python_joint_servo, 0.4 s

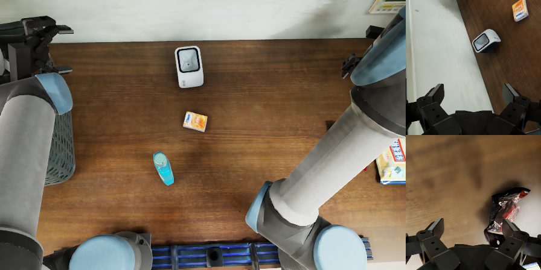R joints -218 -64 104 -130 -90 -23, 541 -509 72, -1 0 -100, -27 -96 0, 85. L joints -164 -96 125 -150 -136 127, 465 341 337, 55 -58 -60, -56 27 -78, 85. Camera 19 57 894, 37 -4 -93, -4 -100 2
right.servo_j([-3.813, -1.112, 1.818, -2.272, -1.577, -0.397])
right.gripper.move(0.085)
left.servo_j([-2.855, -1.680, 2.180, -2.621, -2.368, 2.211])
left.gripper.move(0.085)

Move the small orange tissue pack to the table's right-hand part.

right.servo_j([-3.439, -1.153, 1.919, -2.334, -1.577, -0.604])
